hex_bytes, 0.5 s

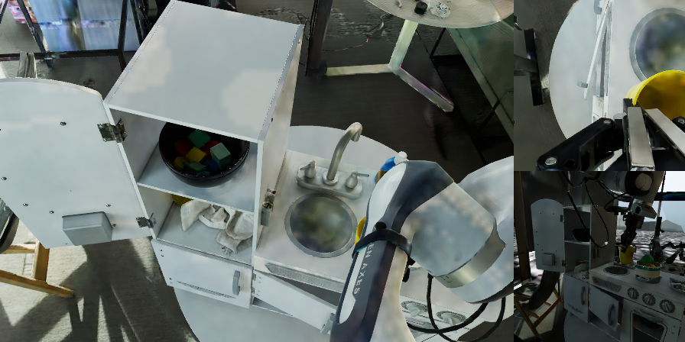R 235 708 319, -27 95 15, 21 -10 97, 4. Camera 869, 3 82 57, 100 -3 0

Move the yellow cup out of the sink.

24D7AD64076F7FC987FEB
